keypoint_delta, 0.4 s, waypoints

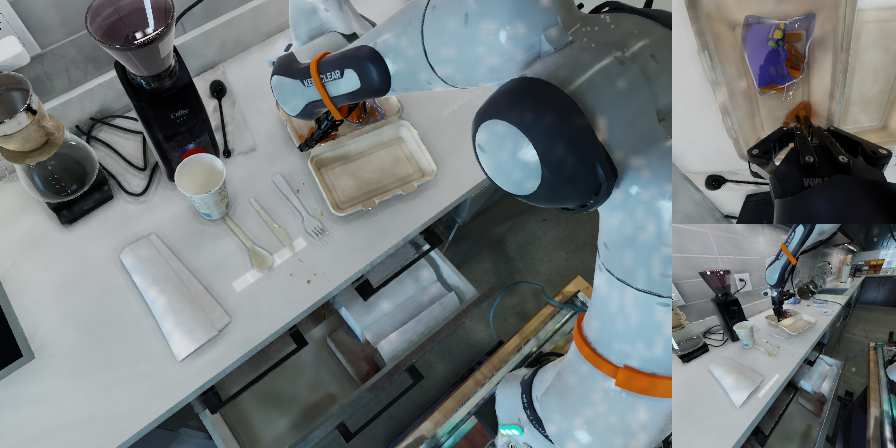R -26 809 618, 0 100 0, 34 0 -94, 7. Camera 836, 0 89 45, 100 0 0

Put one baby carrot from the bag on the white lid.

R561429502504500493499500506
